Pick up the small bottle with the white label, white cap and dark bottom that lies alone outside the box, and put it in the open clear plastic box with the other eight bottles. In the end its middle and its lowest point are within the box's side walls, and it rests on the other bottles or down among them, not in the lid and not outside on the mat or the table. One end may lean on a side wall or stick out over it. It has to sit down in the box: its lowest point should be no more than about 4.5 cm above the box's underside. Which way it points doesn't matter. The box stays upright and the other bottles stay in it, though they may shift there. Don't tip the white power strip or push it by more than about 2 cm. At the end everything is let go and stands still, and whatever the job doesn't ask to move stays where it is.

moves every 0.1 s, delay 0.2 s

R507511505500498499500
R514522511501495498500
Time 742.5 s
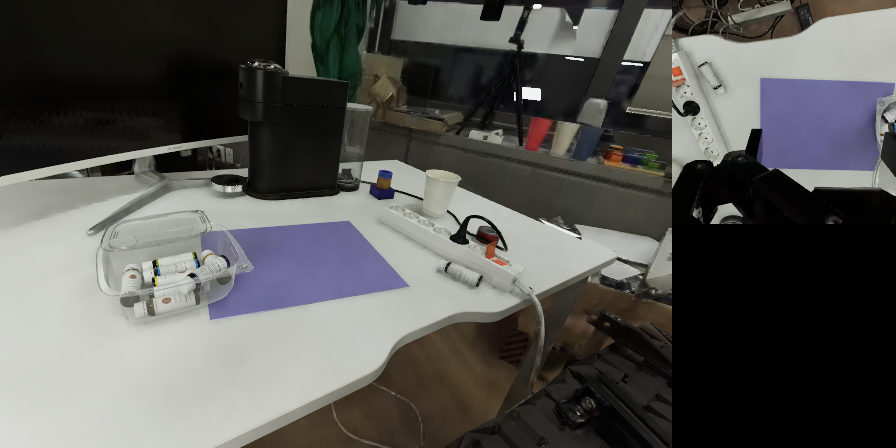C526 R527490345499600504408501462088e576406234

R527542521502491497500
R538559530502487496500
R545570534502485495500
R547576535502484494500
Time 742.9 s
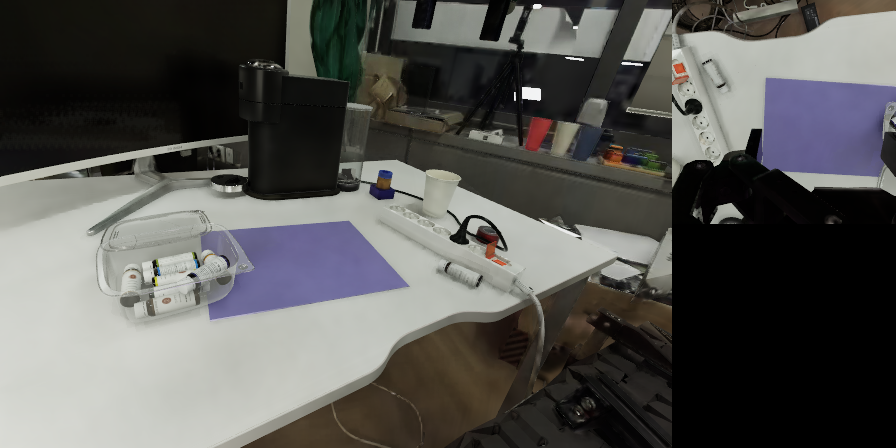C526 R532499349501600506410503456088e575405238

R546577535502484494500
R544577535502483494500
R542578535502483494500
R542580535502483494500
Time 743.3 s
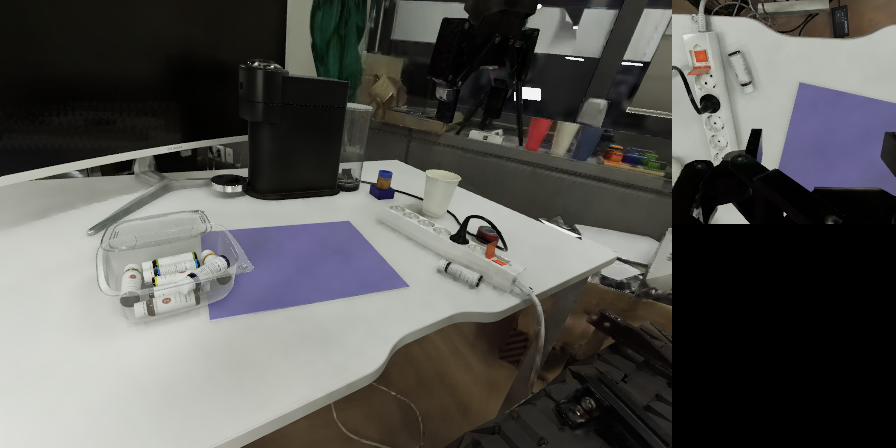C526 R545521358505600509418509444088e570401252

R540583534502483494500
R538585533502483493500
R532579529501484494500
R527572527501486494500
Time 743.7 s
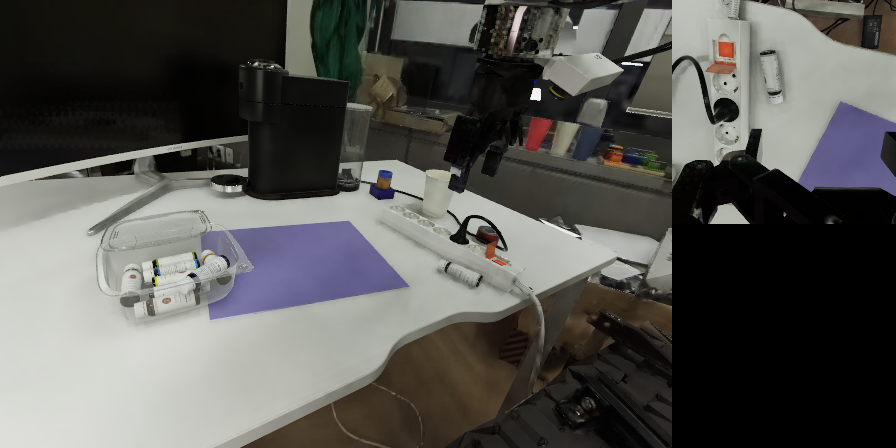C526 R557544366508599513428515432088e563401275

R519555524501489495500
R514541521501491496500
R509523517501494497500
R505510513501496498500
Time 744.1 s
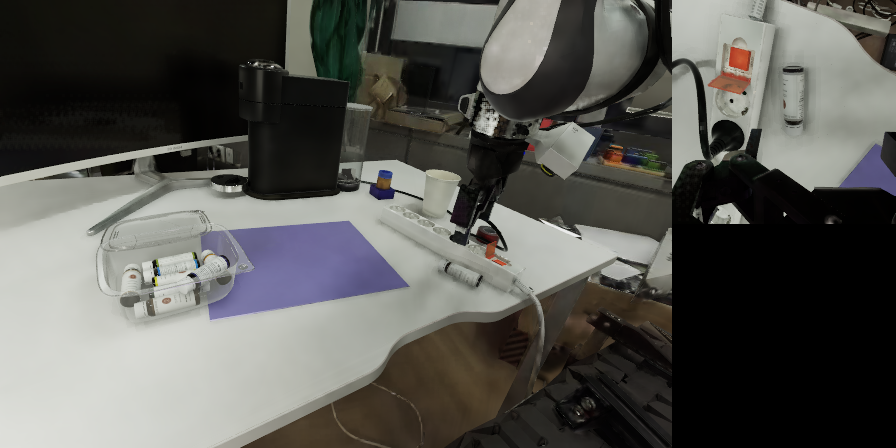C526 R563562370511598513437518424088e558406297

R502502511502497499500
R501498509
R501497507
R501498506
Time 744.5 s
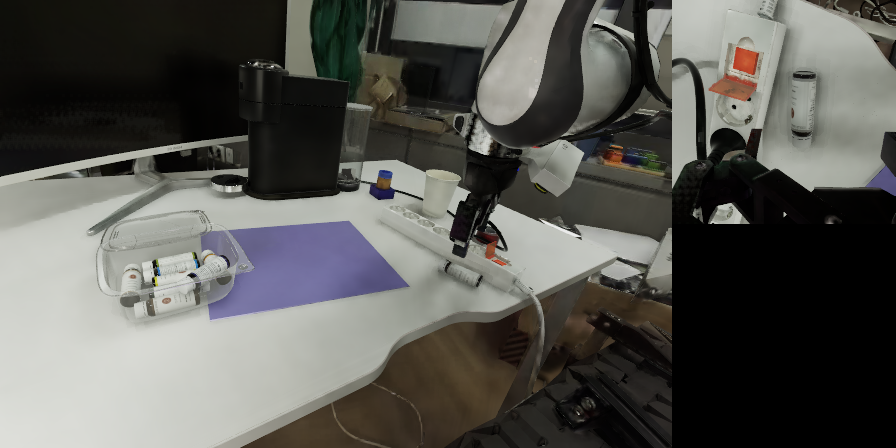C526 R564565372512598514439518423088e556409303

R501498505
R500499503
hold
hold
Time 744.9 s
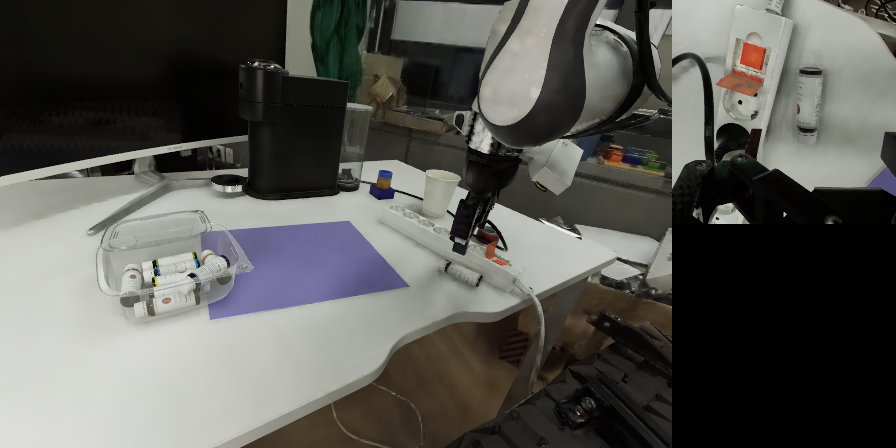C526 R564565374512598515440519423088e556409303

hold
hold
R501512503499500500460
R501523506500500500460
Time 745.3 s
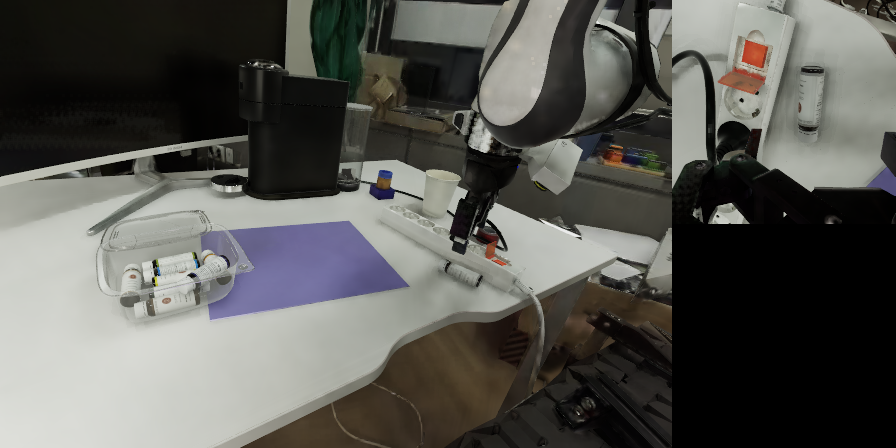C526 R564565374512598515440520422088e556410304

R502537508500501500460
R504548509499501500466
R504546509499502500476
R504541509499502500486
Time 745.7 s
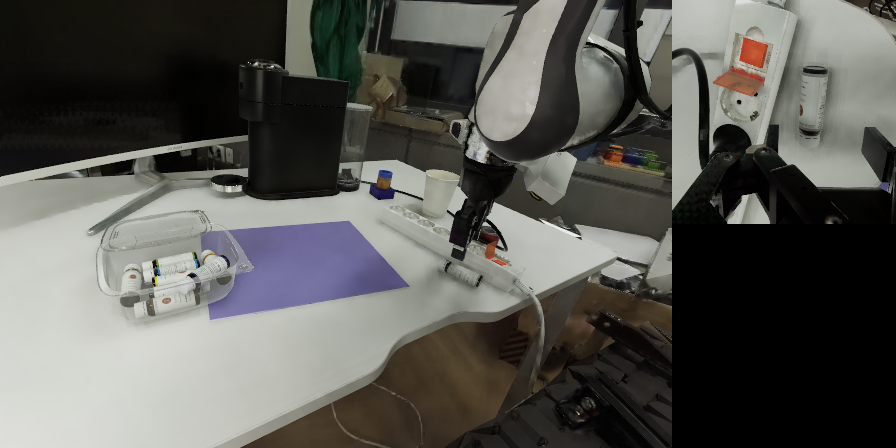C526 R564571375512598516441520422056e554414310

R503530508500503501495
R501521506500503501500
R500512505501504502500
R499506503501504502500
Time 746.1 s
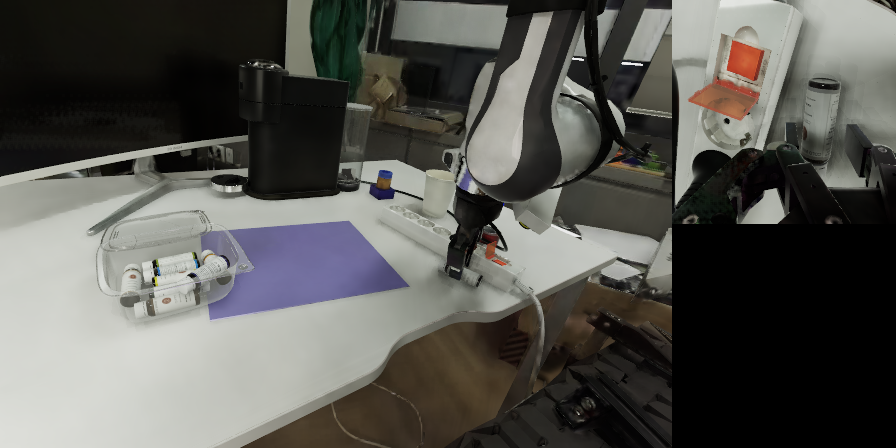C526 R566582377513598515443520420041e551421319

R498502502501504502500
R498501501500504502500
R498501500500504501500
R498501500500504501500
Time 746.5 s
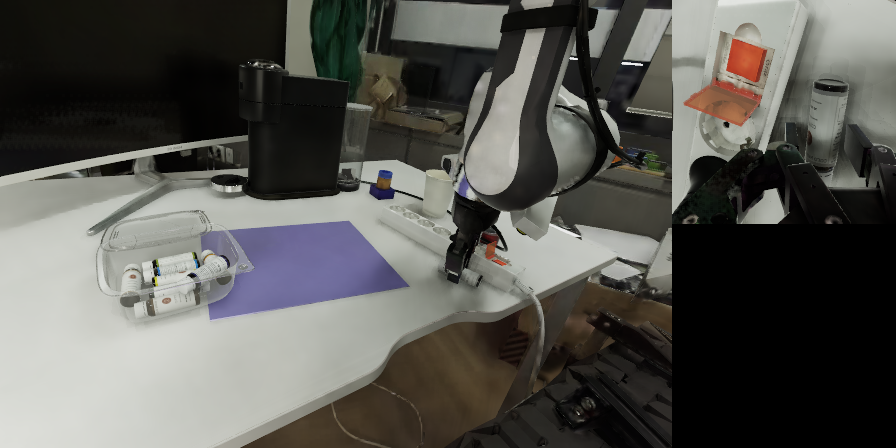C526 R566583377513598516443520420042e551423321

R499501499500504501500
R498501499
R499501499
R499501499
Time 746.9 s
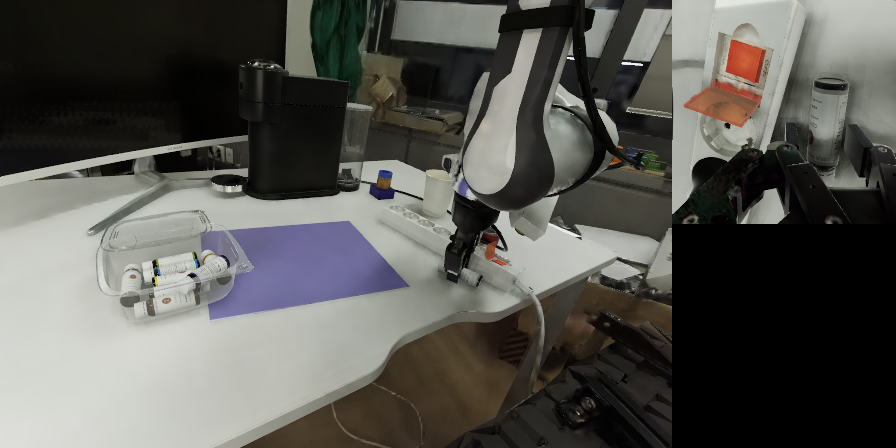C526 R566583378512598516440520422042e551423321

R499501498
R499501498
R499501498
R499501498499500500460
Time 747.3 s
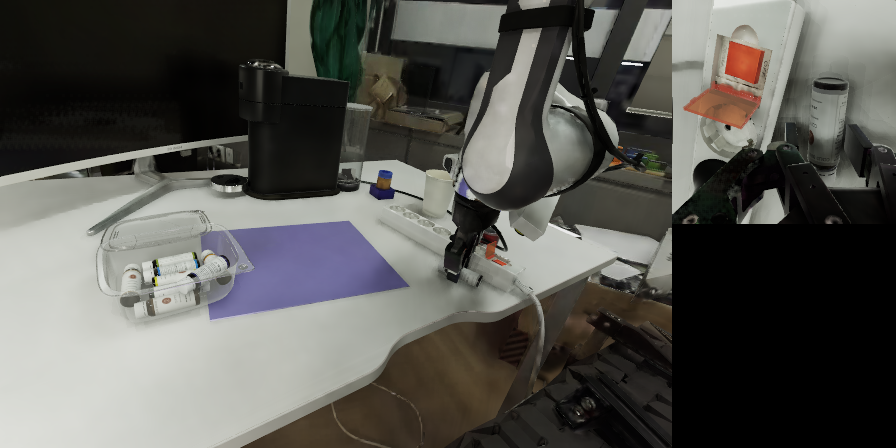C526 R566583378512598516439520423042e551423321

R499501498499500500460
R499501498499500500461
R501501499499500500471
R502500499499500500477
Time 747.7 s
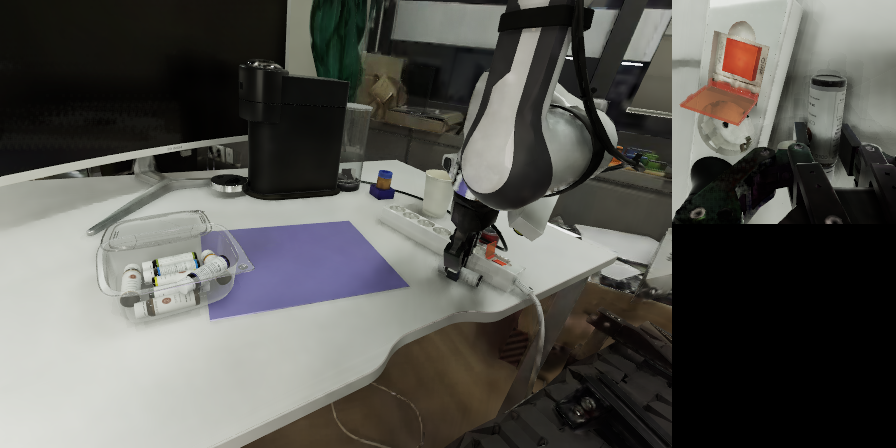C526 R565583378512598516439519423023e552423321

R502500499499500500477
R500490497499499499477
R497481495
R490461491
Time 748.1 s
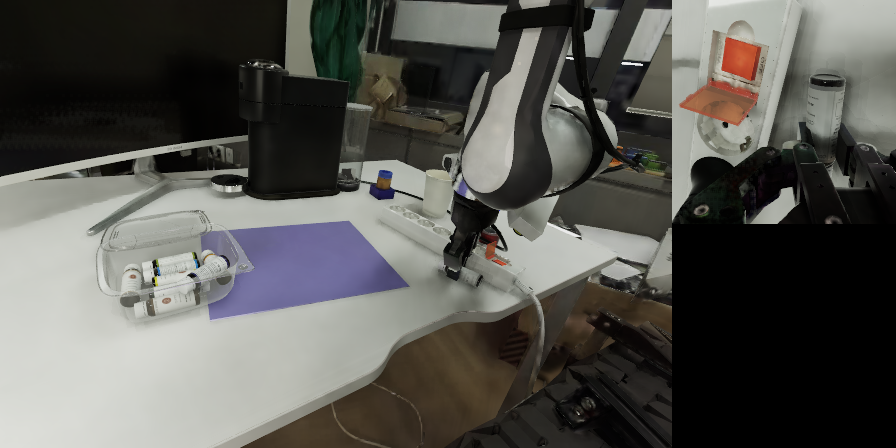C526 R565583378511598516439519423023e552422321

R483442488
R463431482500498500490
R447427476500496500490
R430438471498488500490
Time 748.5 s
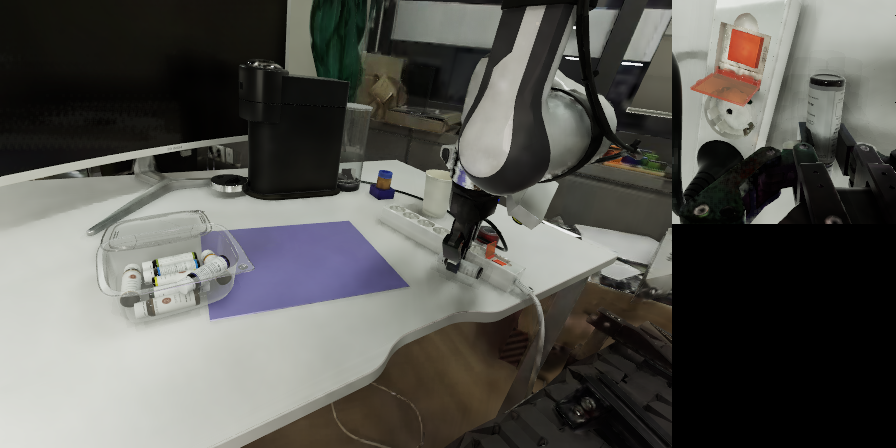C526 R562575378512598515440519423023e552417314

R422451469497481501490
R418465470496476501490
R420475472495473500490
R421483475495471500490
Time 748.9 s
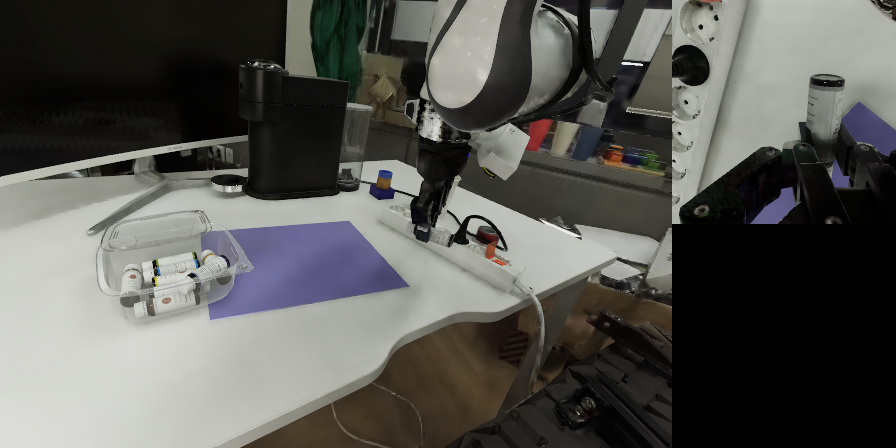C526 R538561372509599514451517414023e550408299

R421487478495470499490
R420490482495470499490
R419492485495470499490
R418495487495469499490
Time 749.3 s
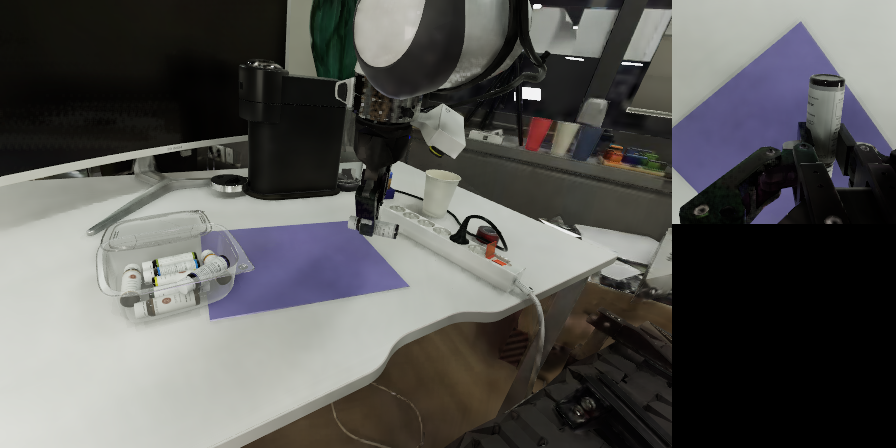C526 R513558365505599511477512403023e546407295

R418500488495469499490
R417503489495469499490
R416506489495470499490
R415507490495470499490
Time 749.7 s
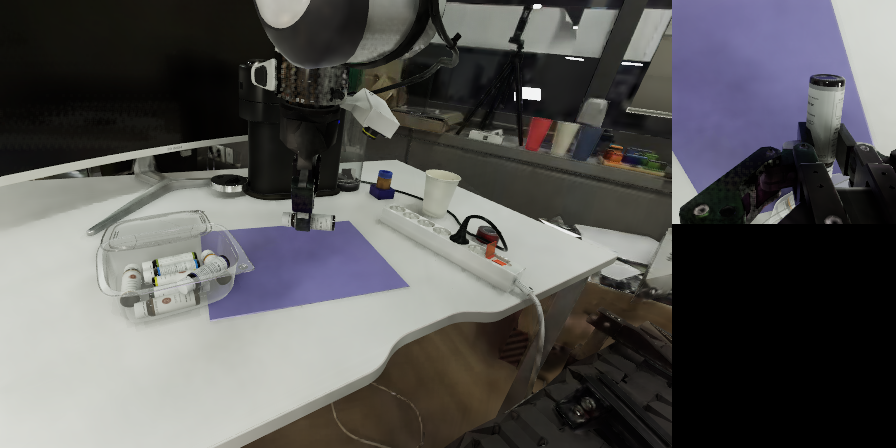C526 R487557359502600508506507400023e540409296

R414508490495470499490
R423508492495472499490
R432508494496475499490
R450507498497481499490
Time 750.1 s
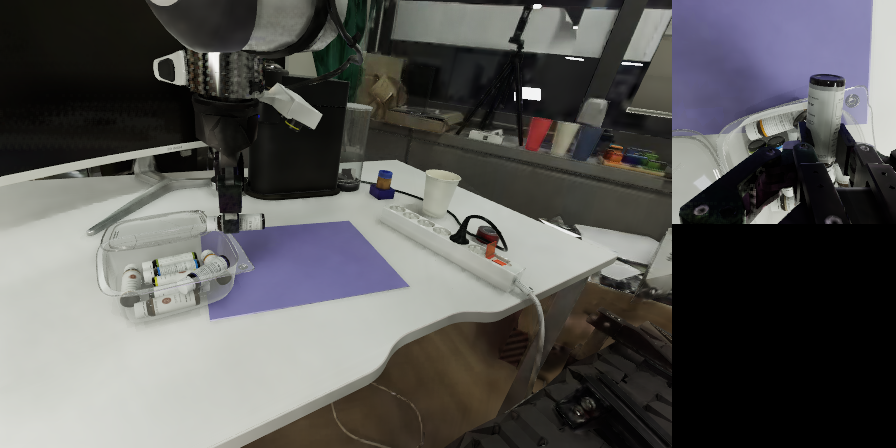C526 R462558354500600503534503406023e532414300

R464505501498485499490
R480503504499490499490
R490501505500493499490
R497499505501495498490
